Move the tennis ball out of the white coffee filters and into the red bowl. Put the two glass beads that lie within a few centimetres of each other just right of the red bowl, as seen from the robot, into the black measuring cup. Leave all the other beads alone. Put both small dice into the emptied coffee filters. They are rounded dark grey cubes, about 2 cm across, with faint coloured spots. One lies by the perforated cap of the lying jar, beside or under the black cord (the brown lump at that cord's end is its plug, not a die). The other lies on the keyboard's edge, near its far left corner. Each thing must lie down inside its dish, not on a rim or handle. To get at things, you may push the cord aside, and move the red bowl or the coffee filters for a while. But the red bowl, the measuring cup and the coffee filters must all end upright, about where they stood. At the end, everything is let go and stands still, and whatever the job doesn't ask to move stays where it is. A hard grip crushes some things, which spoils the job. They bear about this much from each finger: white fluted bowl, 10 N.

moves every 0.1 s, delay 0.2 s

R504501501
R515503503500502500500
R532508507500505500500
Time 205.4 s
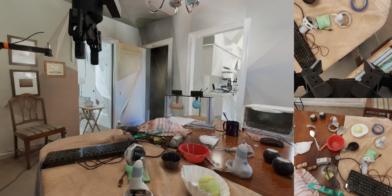C506 R462489347499600499500499400085

R552515511500509500500
R573524515500512500500
R592536517500516500500
R608549518500518500500
R620564518500520500500
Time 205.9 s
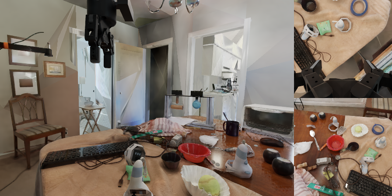C506 R473492349499600499494499400085

R595554513500516500500
R598566512500517500500
R600579510501518500500
R579566507501515500500
R584580505501517500500
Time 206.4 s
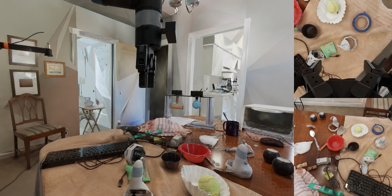C506 R505507354499600499476499403085

R585592503500518500500
R566576501500514500500
R567587500500515500500
R563594498500515500500
R561600496500516500500
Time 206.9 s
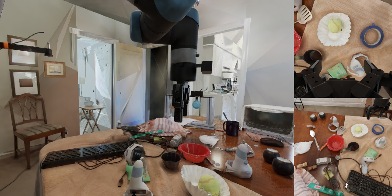C506 R530531357500600500460500408085

R555599494500515500500
R544588494500513500500
R531568494500510500500
R519546496500507500500
R511528497500504500500
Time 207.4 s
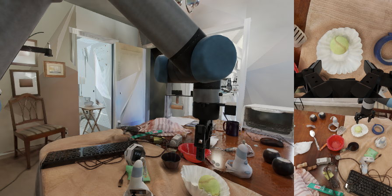C506 R546556356500600500448500415085

R505515498
R502508498
R501505498
R500504498
R500503498
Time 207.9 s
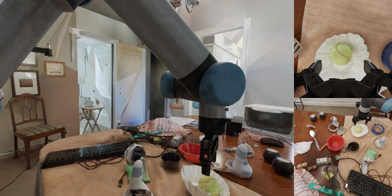C506 R551566356500600500443500418085

R500502499
hold
hold
hold
hold
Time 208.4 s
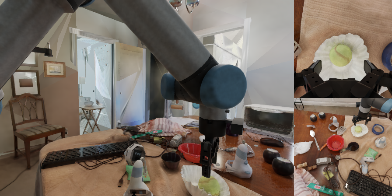C506 R551567355500600500443500418085

R501505502500500500486
R502510503500500500486
R503515504500499500486
R504517504
R503513504500499500494
R502513504
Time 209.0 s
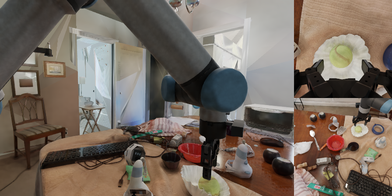C506 R552569355500600500443500418077

R501513503
R500513503
R500513503
R500513503
R499511502
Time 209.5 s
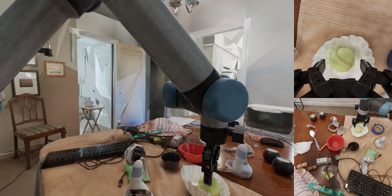C506 R552573356500600500443500418071

R499510502
R499509502
R499509502
R498509502
R498508502
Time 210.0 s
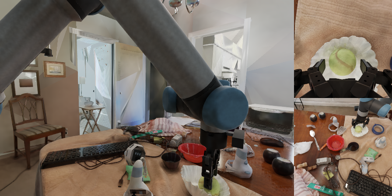C506 R553577356500600500443500418071

R498507502
R498507502
R498507502
R498506502
R498505502
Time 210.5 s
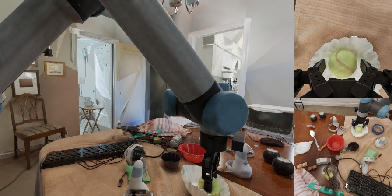C506 R553579356500600500443500418071

R498505502
R498505502
R498505502
R498505502
R498504501
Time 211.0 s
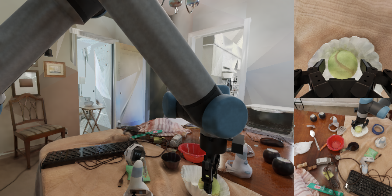C506 R553580356500600500443500418071

R498504501
R498504501
R498504501
R498504501
R498503501
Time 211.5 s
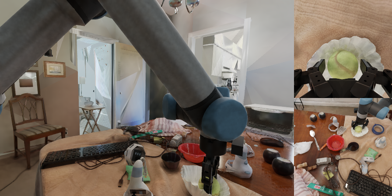C506 R553581356500600500443500418071

R498502501
R498501501
R498501501
R498501501
R498501501
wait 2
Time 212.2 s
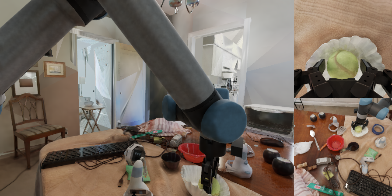C506 R553582356500600500443500418071

hold
hold
R501499500500500500460
R501499500500500500460
R501499500500500500460
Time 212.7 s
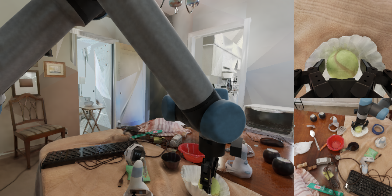C506 R552582356500600500443500418071

hold
R501499500500500500460
R501499500500500500460
R501499500500500500460
R500500500500500500460
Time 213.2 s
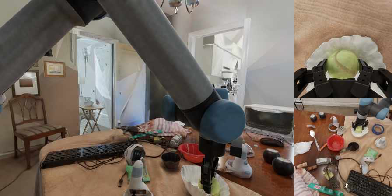C506 R552582356500600500443500418059

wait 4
R500491500
R500481500
R501466502
R501453505
R504446521
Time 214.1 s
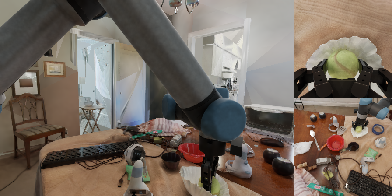C506 R552581356500600500443500418059

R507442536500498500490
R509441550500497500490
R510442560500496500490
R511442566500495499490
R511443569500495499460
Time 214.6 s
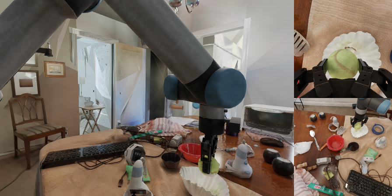C506 R553567363499600500444499417057

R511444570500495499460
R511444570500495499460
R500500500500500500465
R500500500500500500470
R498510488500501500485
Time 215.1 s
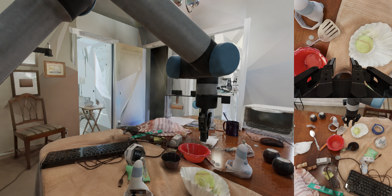C506 R557551382500600500449500414030

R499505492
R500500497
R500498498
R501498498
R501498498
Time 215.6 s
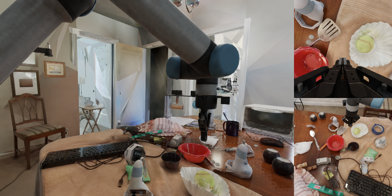C506 R556552382500600500449500414001

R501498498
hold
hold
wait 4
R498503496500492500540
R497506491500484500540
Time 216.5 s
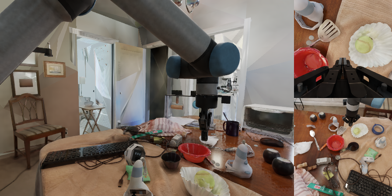C506 R557551381500600500448500414001

R496508486500477500540
R495509483500472500540
R494510481500469500540
R494510480500468500540
R494511480500467500540
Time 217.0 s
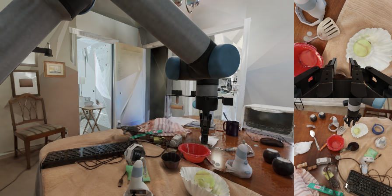C506 R556553379500600500464500407034

R494511480500467500540
R494512481500467500538
R495512481500468500526
R496509485500475500510
R496509487500477500500
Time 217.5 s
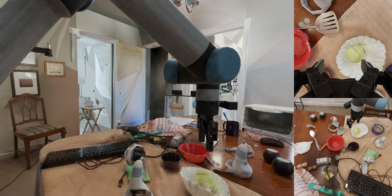C506 R554556373500600500497500400078

R496509488500479500500
R497509489500480500500
R497509489500480500500
R497509490500481500500
R497509491500482500500
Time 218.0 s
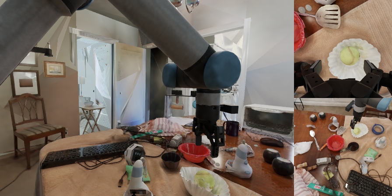C506 R553559369500600500522500402085

R498508492500484500500
R498508492500485500500
R498507493500486500500
R498507494500487500500
R498507495500488500500
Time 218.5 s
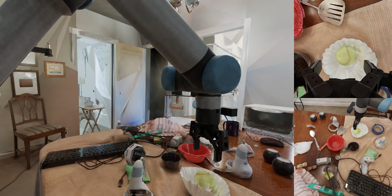C506 R552561366500600500538500407085

R498507495500490500500
R499507496500491501500
R499506496500492501500
R499506497500493501500
R498507497500493501500
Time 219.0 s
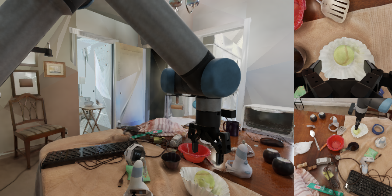C506 R552563364501600500550500413085

R498507497500494501500
R498508497500494501500
R498508497500494500500
R498508498500494500500
R498508498500494500500
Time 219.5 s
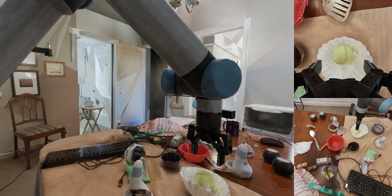C506 R552564363500600500556500417085

R498508498500494501500
R498508498500494501500
R498508497500494501500
R498508497500495501500
R498507498500496501500
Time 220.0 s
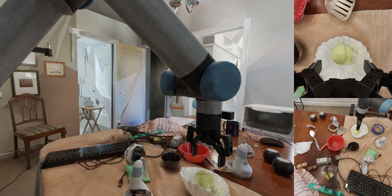C506 R552565363501600500561500421085

R499506499
R499505499
R499505500
R499505500
R499504500
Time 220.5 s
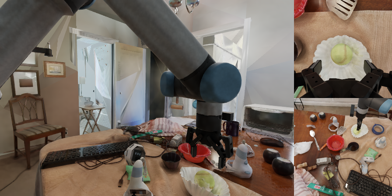C506 R551565362500600500564500423085

R499503500
hold
hold
hold
hold
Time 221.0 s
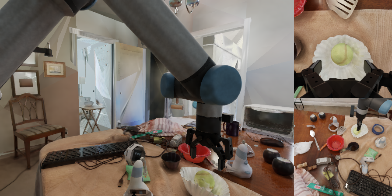C506 R551567362500600500564500423085

hold
R500505500500499500486
R500511500500499500486
R500516500500498500486
R500519500
R500516500500498500495
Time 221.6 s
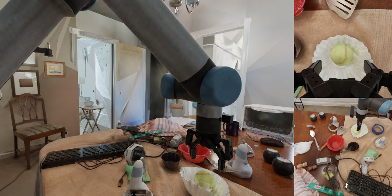C506 R551568362500600500565500424081

R500515500
R499515500
R499515500
R499515500500498500500
R499514500
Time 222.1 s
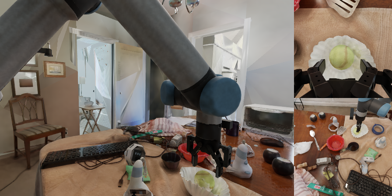C506 R551572362500600500566500425071

R499512500
R499511500
R499510500
R500509500
R500509500
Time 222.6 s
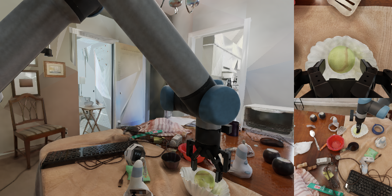C506 R551576362500600500567500426071

R500508500
R500508500
R500507500
R500506500
R500505500
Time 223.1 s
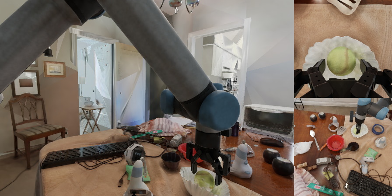C506 R551579362500600500567500426071

R500505500
R500504500
R499504500
R499504500
R499505500
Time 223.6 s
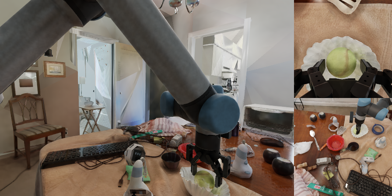C506 R551580362500600500567500426071

R500505500
R500505500
R500505500
R500505500
R500504500
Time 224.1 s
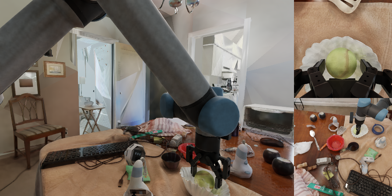C506 R551581362500600500567500426071

R500503500
hold
hold
hold
hold
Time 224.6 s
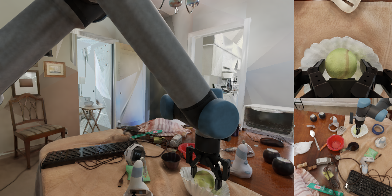C506 R551582362500600500567500426071

hold
R500500500500500500460
R500500500500500500460
R500500500500500500460
hold
R500500500500500500460
R500500500500500500460
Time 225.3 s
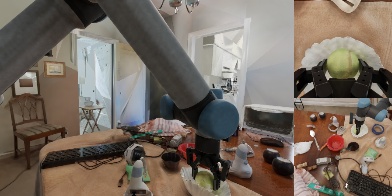C506 R551583362500600500567500426061

R500500500500500500460
R500500500500500500460
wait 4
R500489500
R500478500
R500460501
R500445501
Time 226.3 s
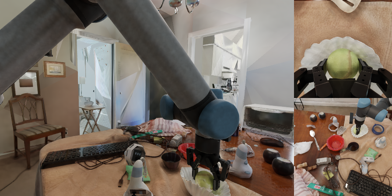C506 R551582362500600500567500426059

R503435517500504500490
R506429533500508499490
R509430550500515499490
R508445545500514499490
R509447553500518499490
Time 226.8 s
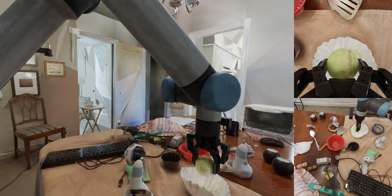C506 R551568365499600500565500424059

R510448559500522499490
R511445567500525499490
R509455554500521499490
R508457554500521500490
R507458554500521500490
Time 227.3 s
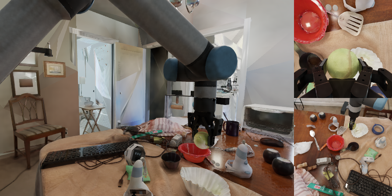C506 R554552381500600500548500412059

R507460553500521500490
R507460553500520500490
R505470540500515500490
R503479528500510500490
R501488517500506500490
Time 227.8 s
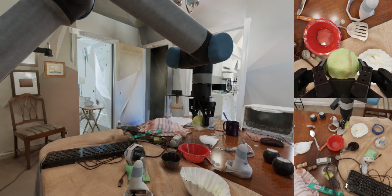C506 R557540396500600500528500404059

R500493510
R499496506
R499498504
R499498503
R499499502
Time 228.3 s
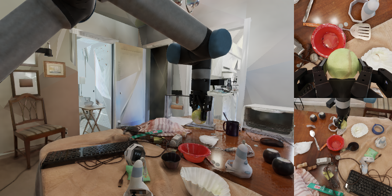C506 R557537401500600500521500402059

hold
hold
hold
hold
hold
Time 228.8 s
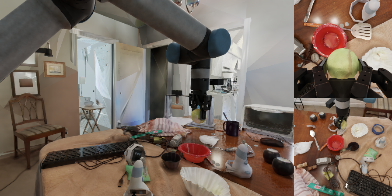C506 R557536402500600500521500402059

R501503500500501500490
R502512503500505500490
R504524508500512500490
R507539515500519500490
R508553521500527500490
R509565525500533500490
R508575528500537500490
R506581529500540500490
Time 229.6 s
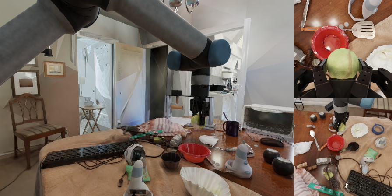C506 R558545405499600500507500400059

R504583529500540499490
R502581527500539499490
R500574524500536499490
R499563520500530500490
R499547514500523500490
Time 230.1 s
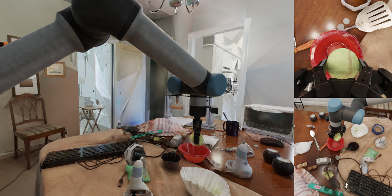C506 R560568413499600500467500405059

R499531509500515500490
R500518506500509500490
R500509503500505500490
R500504502
R501502501
